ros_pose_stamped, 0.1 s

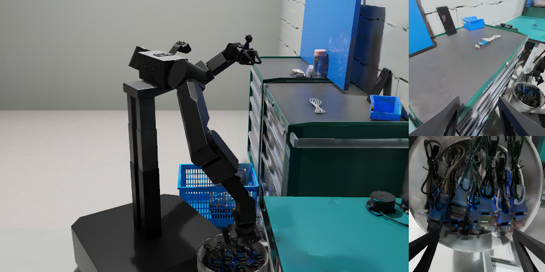R 158 -523 -460, 11 31 -94, 95 -32 0, 94. L 639 18 123, 11 -94 -31, -99 -12 0, 48. Base. Camera -708 -1654 509, 50 80 -34, 85 -53 0
right_pose: {position: {x: 0.1580, y: -0.5227, z: -0.4596}, orientation: {x: -0.801, y: -0.575, z: -0.136, w: 0.097}}
right_gripper: {position: 0.0937}
left_pose: {position: {x: 0.6388, y: 0.0183, z: 0.1232}, orientation: {x: 0.604, y: -0.538, z: 0.439, w: 0.390}}
left_gripper: {position: 0.0482}
base: {forward: 0.0000, left: 0.0000, turn_left: 0.000}

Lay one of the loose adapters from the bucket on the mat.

right_pose: {position: {x: 0.1515, y: -0.5075, z: -0.4665}, orientation: {x: -0.823, y: -0.544, z: -0.139, w: 0.084}}
right_gripper: {position: 0.0580}
left_gripper: {position: 0.0477}
base: {forward: 0.0002, left: -0.0001, turn_left: 0.000}
